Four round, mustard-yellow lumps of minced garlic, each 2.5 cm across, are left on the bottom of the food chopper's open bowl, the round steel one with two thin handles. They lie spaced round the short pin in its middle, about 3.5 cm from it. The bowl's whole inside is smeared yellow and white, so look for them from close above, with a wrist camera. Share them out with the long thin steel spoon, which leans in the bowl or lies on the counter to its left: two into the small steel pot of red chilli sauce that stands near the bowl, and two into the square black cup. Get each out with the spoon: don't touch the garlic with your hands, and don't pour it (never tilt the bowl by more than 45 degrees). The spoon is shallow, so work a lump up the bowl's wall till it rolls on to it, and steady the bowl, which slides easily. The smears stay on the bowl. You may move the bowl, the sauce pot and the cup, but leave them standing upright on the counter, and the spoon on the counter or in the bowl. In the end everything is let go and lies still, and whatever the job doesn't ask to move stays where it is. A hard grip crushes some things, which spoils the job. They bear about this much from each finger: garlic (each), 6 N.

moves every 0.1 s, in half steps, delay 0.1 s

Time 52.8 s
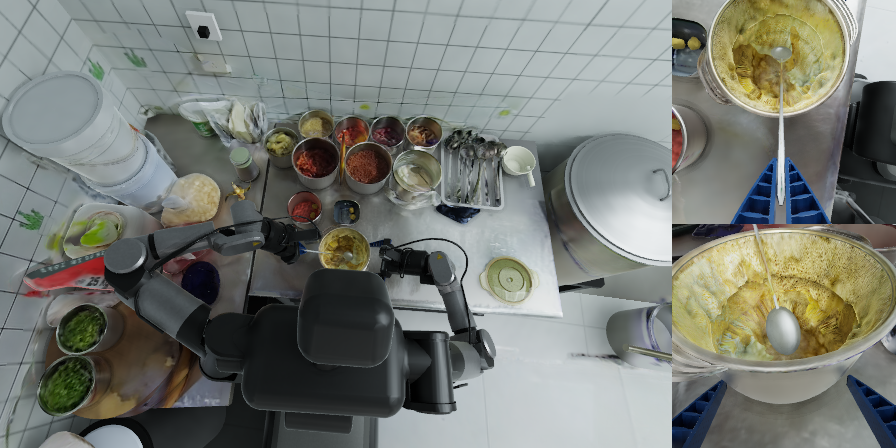C570 R525784320415550517520500598101e591732245 L475753318542591503513497401006e387674291

L514542501
L504538498500500500495
L497528499
L497520499498500496495
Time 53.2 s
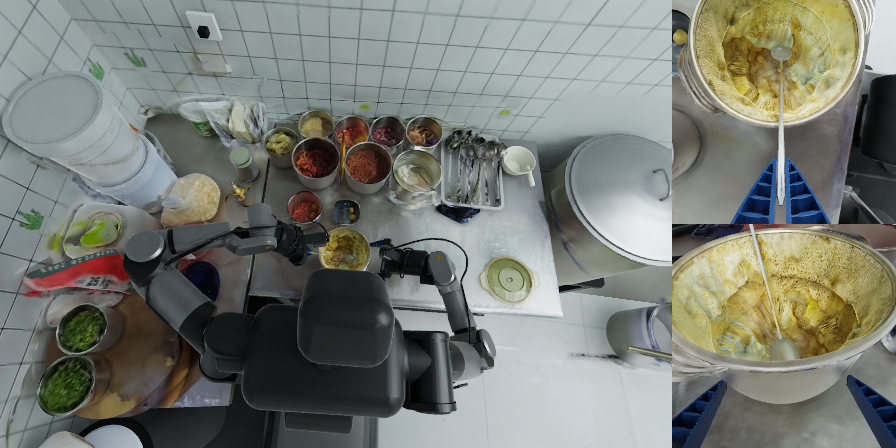C570 R525784320415550517520500598101e591732245 L476760318540592503513497401006e390680295

L500510500
L499504498
hold
hold
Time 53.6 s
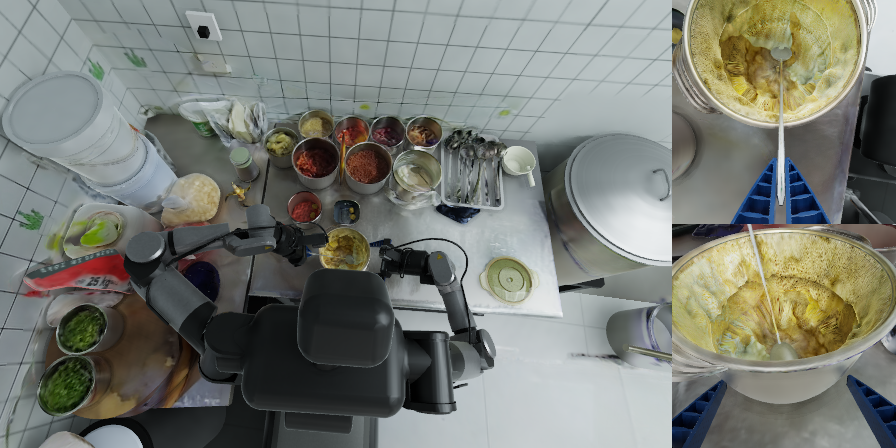C570 R525784320415550517520500598101e591732245 L477762318542591503513497401006e390681295

L500500500500498500530
L500500500500498500530
L500500500500500500522
L500500500500500500505
hold
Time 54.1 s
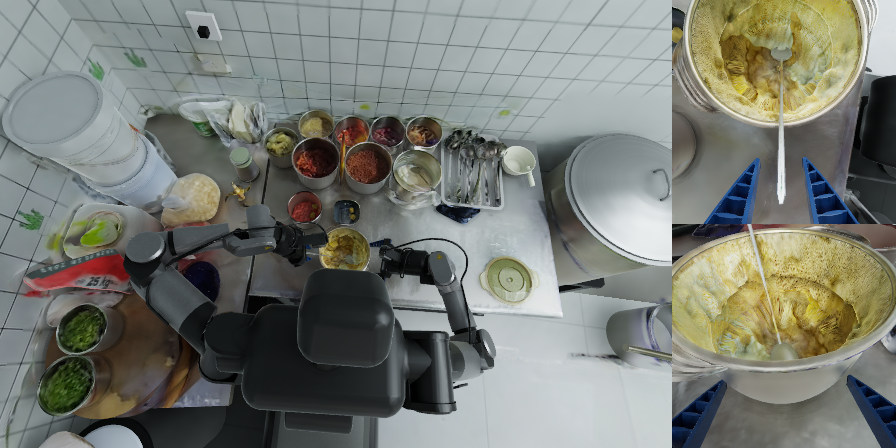C570 R525784320415550517520500598101e591731245 L477762318542591503513497401035e390681295

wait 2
R506496499 L497494499
R512490498 L493488499
R527478494 L487472501500500500509
R536470491 L481460499501500502509
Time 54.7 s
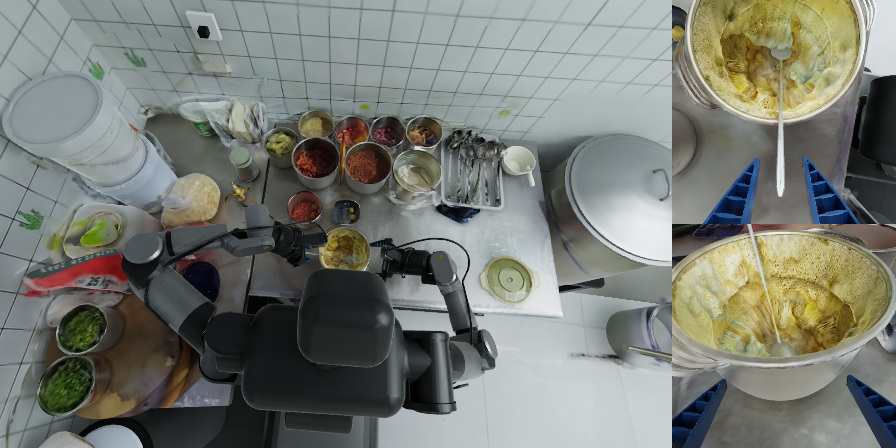C570 R527782320415550517520500598101e593730244 L475759318542591502514496401039e388678293

R550462491 L468444499503500501516
R555458488 L455436497502502499512
R552462490 L447442499500500500522
R544466489 L447448499500500500516
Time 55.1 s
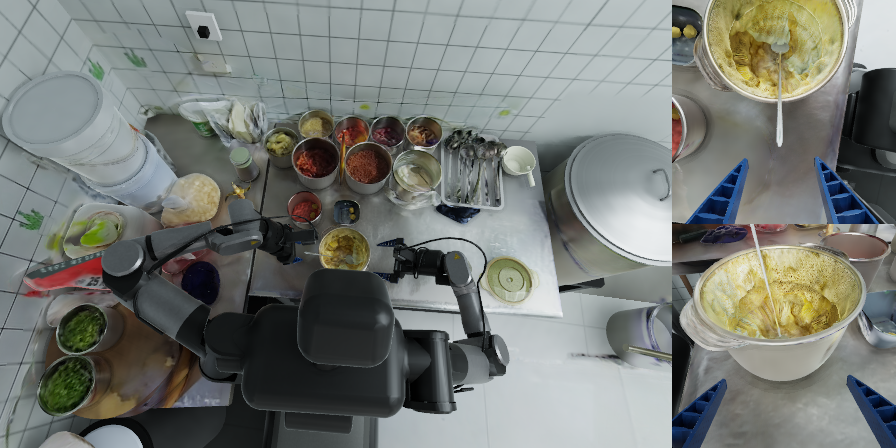C570 R537774318415550517520500598101e598725242 L467748317542591502513496401061e383671286

R532476492e527470492 L459462500503500501508
R522486495e525472495 L470476500
R511496494 L486490496
R503500496 L495496498
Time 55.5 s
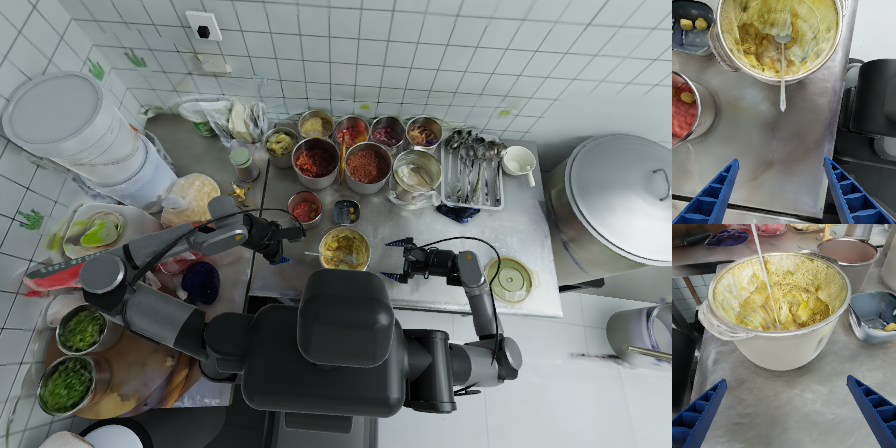C570 R542770317415550517520500598101e602721240 L460742317541591503513498401069e380666280

L501500497
hold
hold
hold
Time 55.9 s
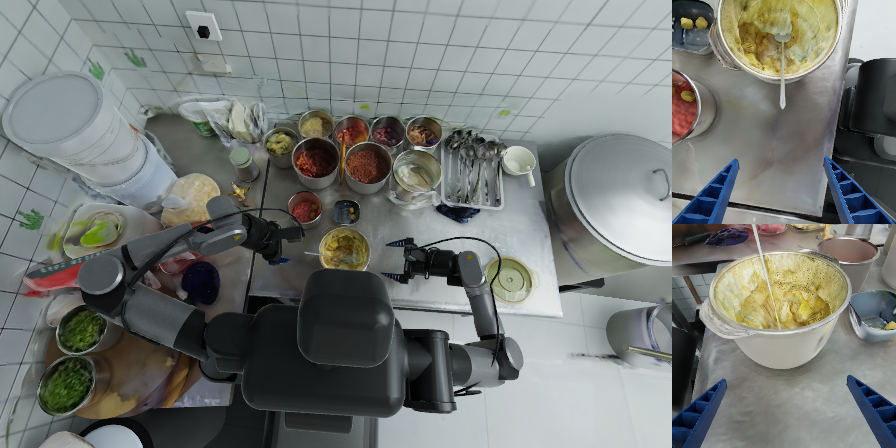C570 R542770317415550517520500598101e602721240 L460742317541591503513498401069e380666280

hold
hold
hold
hold
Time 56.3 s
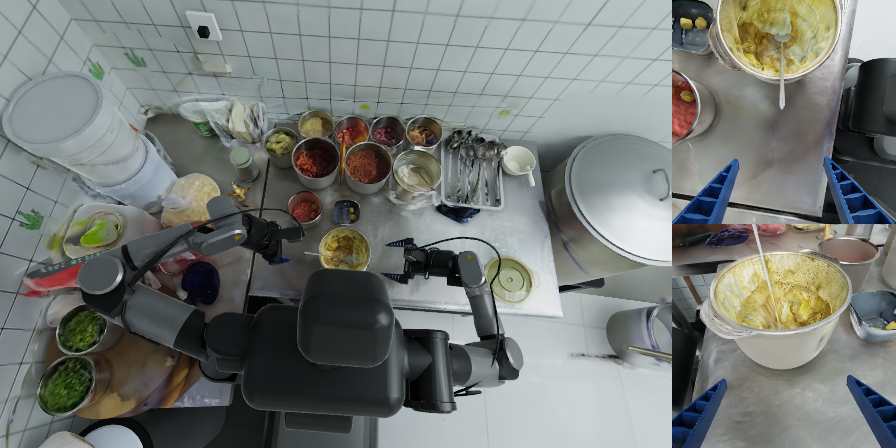C570 R542770317415550517520500598101e602721240 L460742317541591503513498401069e380666280

hold
hold
hold
hold
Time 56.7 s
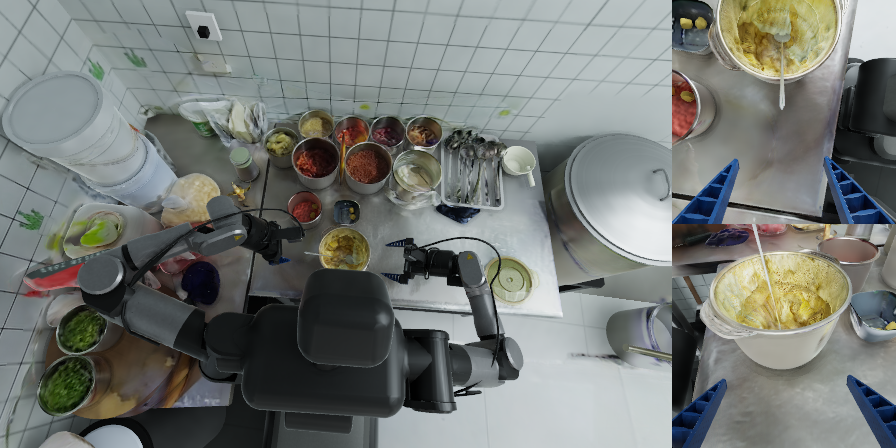C570 R542770317415550517520500598101e602721240 L460742317541591503513498401069e380666280

done
